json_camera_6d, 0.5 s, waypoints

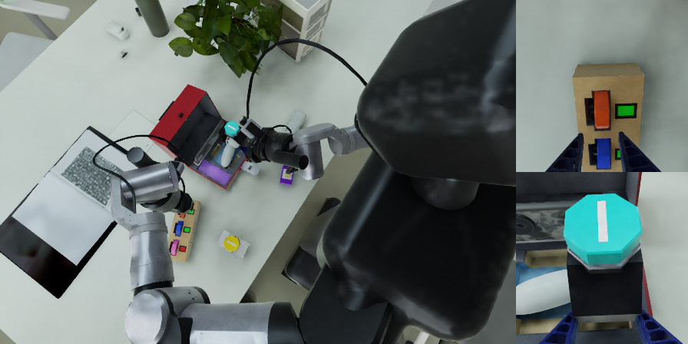R -43 -102 914, -65 -22 73, 53 -81 24, 48. L -239 110 836, 0 27 96, 99 15 -4, 31. Camera 918, 0 -27 -96
{"right": {"position": [-0.043, -0.102, 0.914], "rotation": [-0.540, -0.542, -0.644, 0.533, -0.812, 0.236], "gripper": 0.048}, "left": {"position": [-0.239, 0.110, 0.836], "rotation": [0.161, -0.951, 0.265, 0.987, 0.155, -0.045], "gripper": 0.031}}

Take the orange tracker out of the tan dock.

{"right": {"position": [-0.041, -0.096, 0.922], "rotation": [-0.537, -0.532, -0.655, 0.524, -0.818, 0.235], "gripper": 0.004}, "left": {"position": [-0.238, 0.110, 0.835], "rotation": [0.163, -0.950, 0.267, 0.987, 0.155, -0.048], "gripper": 0.030}}
